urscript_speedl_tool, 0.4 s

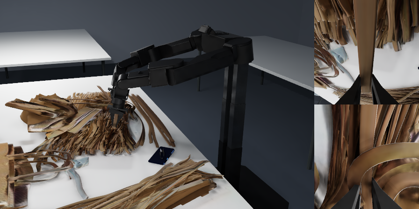R -257 717 1969, -20 95 -22, -94 -25 -24, 16. L -211 686 1582, -22 95 -21, 97 22 1, 16. Camera 839, 0 34 94, 100 0 0

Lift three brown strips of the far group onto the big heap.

speedl(in_tool([0.001, 0.002, -0.002, -0.01, 0.02, -0.01]), a=5) # right
rq_move(179) # right
speedl(in_tool([-0.003, -0.003, -0.002, 0.01, 0.00, 0.00]), a=5) # left
rq_move(164) # left
